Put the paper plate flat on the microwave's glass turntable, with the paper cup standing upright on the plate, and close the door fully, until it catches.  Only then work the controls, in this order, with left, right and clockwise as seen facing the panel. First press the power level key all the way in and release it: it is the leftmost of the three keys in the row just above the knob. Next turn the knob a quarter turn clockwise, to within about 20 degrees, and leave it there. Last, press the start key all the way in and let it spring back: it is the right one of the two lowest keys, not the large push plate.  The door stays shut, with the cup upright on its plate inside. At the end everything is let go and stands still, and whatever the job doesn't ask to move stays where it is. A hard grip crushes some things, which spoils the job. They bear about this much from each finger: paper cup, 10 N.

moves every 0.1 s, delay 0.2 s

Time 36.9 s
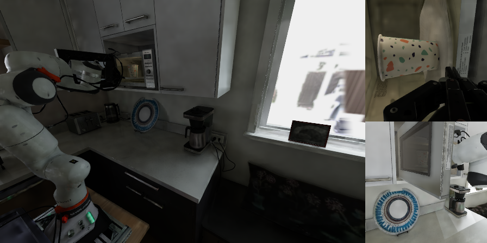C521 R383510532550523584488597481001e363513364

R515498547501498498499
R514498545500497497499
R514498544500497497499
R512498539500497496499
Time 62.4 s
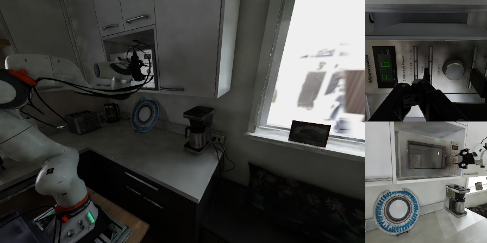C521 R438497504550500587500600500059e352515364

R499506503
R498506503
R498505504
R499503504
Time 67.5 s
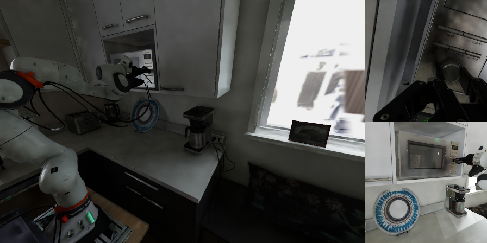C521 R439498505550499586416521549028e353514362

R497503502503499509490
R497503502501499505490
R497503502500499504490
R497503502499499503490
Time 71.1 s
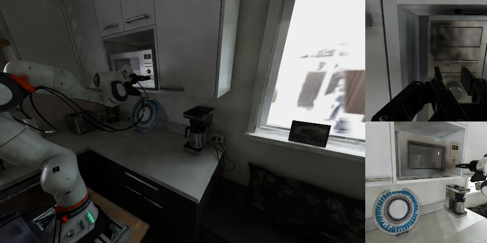C521 R439511499552503586414500552029e350515358

R507498517503498498485
R506495516503498498486
R506492515503498497495
R506491514503497497500
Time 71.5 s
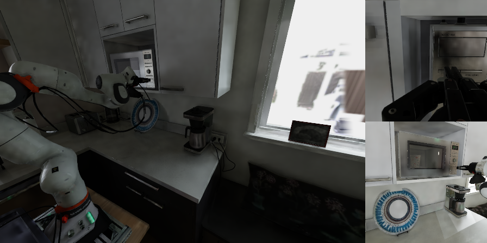C521 R441514500552503585415499552003e351515359

R506490514503497497500
R506491514502498497500
R505491514502498497500
R505492514502498497500
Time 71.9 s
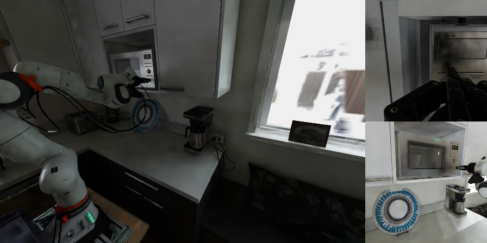C521 R442514502552503585415498552000e352515362

R505492513502498497500
R505492512502498497500
R504492511502498497500
R504492510502498497500
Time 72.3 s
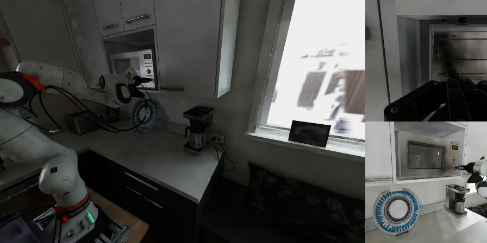C521 R443513503552503585415499552000e353515363

R503492509502498497500
R503492509502498497500
R502492509502498497500
R502494508502498498500
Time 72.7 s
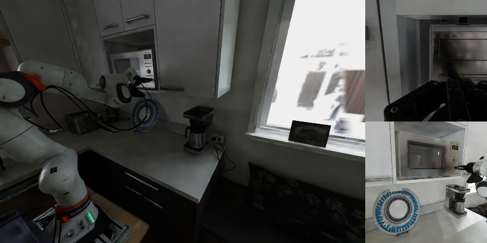C521 R443513503552503586414499552000e353514363

R502496506
R502498506
R500500500500500500500
hold
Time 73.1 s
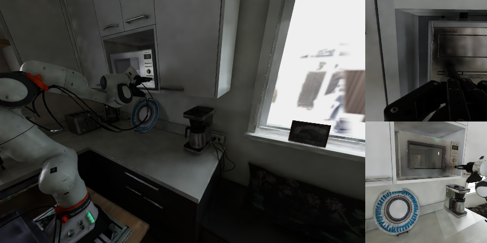C521 R443512504551501586414500551000e354514364

R498500496
R498500496
R496500493
R495500490
R490499481
R485498473500499500500
R477498462
R471500456
R472503458
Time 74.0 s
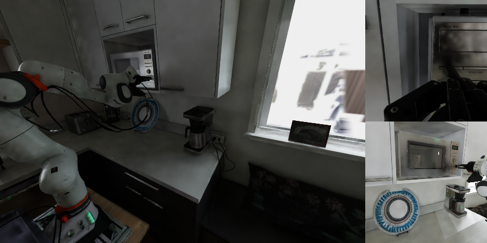C521 R442510501551499586414500551000e353515361

R472506460499499502540
R476508464498500503540
R479510468498500504540
R482510472497500504532
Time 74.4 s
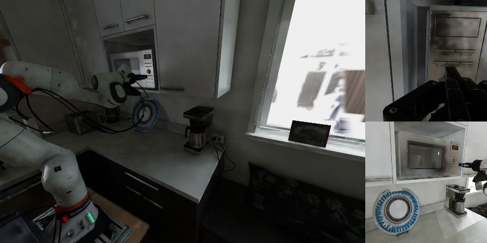C521 R436507494550497587413502550007e349516354

R484510475497500504523
R487511478497500504514
R488511479498501504540
R489511480498501504540
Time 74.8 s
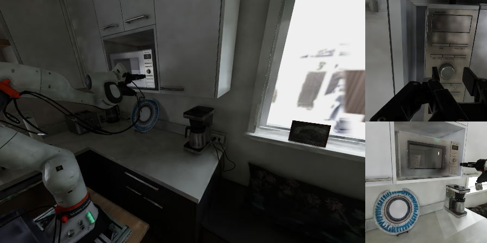C521 R433506489549497587413502549041e346518348

R489511481498500504540
R489511482498500504534
R491511484497500504525
R493511486497500504516
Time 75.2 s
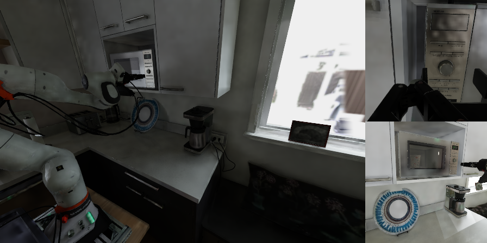C521 R431506487550497587413502550068e344519345

R494511487498500504507
R495511488498500504500
R495512489498500504500
R495512490498500504500
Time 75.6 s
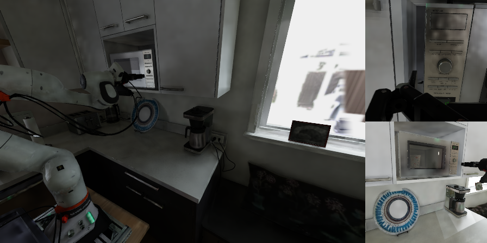C521 R430506486549497587413502550089e344520343

R495509490498500503500
R496506492
R497503495
hold
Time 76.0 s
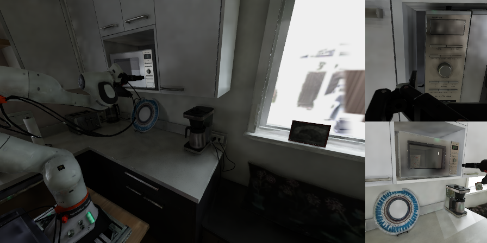C521 R429508484550500587413500550089e343521341

hold
R502500503
R502499504
R502499504
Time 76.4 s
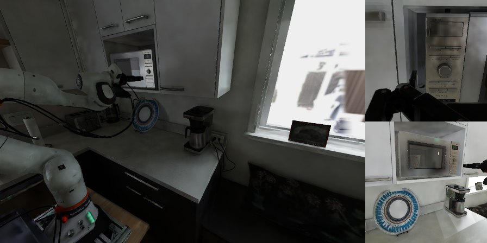C521 R428509482550501587413500550089e342522339

R502499504
R502499503
R502498503
R501497503
R501496502
R500496502
R500498501
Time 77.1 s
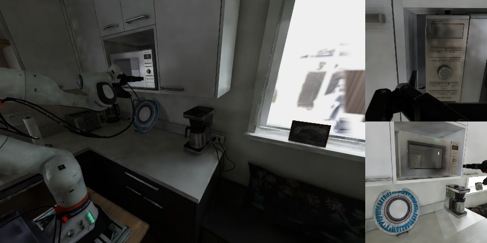C521 R429510483550501587413500550089e343522339

hold
hold
hold
hold
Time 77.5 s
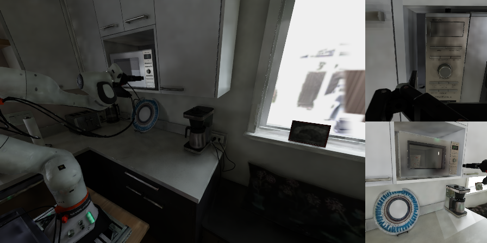C521 R429509483550501587413500550089e343521339

hold
hold
hold
hold
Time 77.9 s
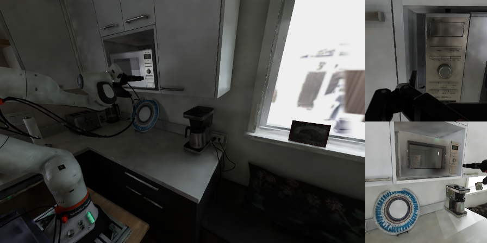C521 R429509483550501587413500550089e343521339

hold
hold
hold
hold
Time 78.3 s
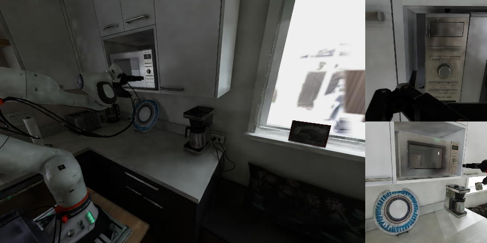C521 R429509483549501587413500549089e343521339

hold
hold
hold
hold
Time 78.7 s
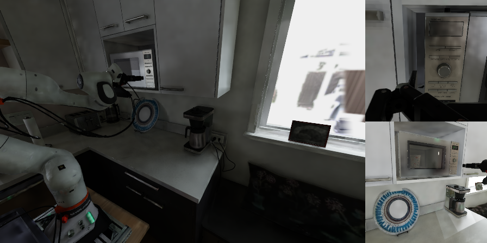C521 R429509483549501587413500549089e343521339

done
